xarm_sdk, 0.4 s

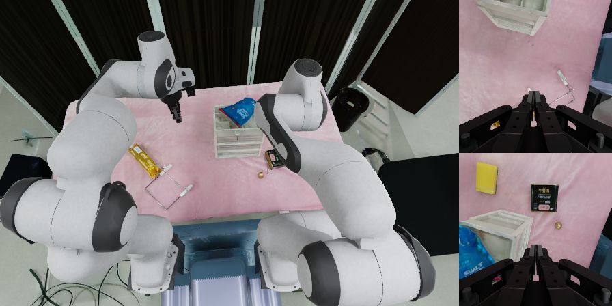R 374 -218 330, 11 6 -99, -96 -26 -13, 1. L 411 137 335, -10 -7 -99, -96 -26 11, 1. Camera -161 -29 1145, 47 -2 -88, -2 -100 1
right.set_servo_cartesian([373.8, -218.1, 329.7, -172.7, 1.8, -74.6])
right.set_gripper_position(14)
left.set_servo_cartesian([410.7, 137.1, 334.9, 173.6, -2.2, -74.9])
left.set_gripper_position(14)

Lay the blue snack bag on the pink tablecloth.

right.set_servo_cartesian([392.3, -205.7, 330.9, -170.1, 2.3, -68.5])
right.set_gripper_position(0)
left.set_servo_cartesian([442.7, 95.4, 337.5, 170.1, -2.1, -68.3])
left.set_gripper_position(0)
